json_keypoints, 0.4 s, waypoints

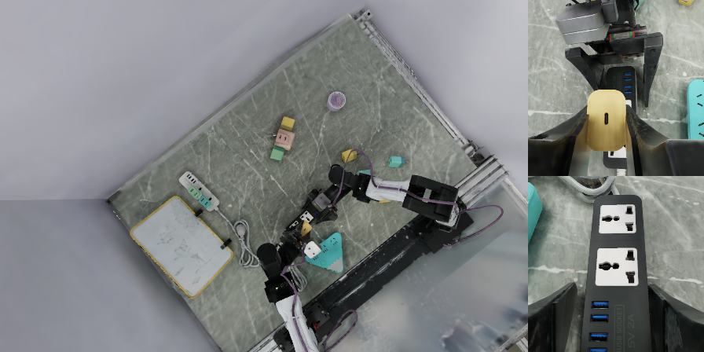R 282 43 19, -11 96 -27, 99 10 -4, 67. L 276 91 143, 16 -94 -31, -98 -11 -17, 28. Camera 408 153 1347, 6 -5 -100, -61 -79 0
{"right": {"points": [294.7, -72.3, 51.8, 238.1, 38.0, 21.0, 325.1, 47.1, 17.9]}, "left": {"points": [257.0, 203.2, 180.1, 252.4, 88.2, 138.7, 299.1, 93.2, 146.9]}}

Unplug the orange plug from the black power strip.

{"right": {"points": [324.4, -142.3, 141.0, 283.3, -28.8, 107.4, 355.4, -26.2, 105.5]}, "left": {"points": [169.8, 134.7, 213.1, 197.0, 49.7, 131.3, 225.4, 65.3, 130.9]}}
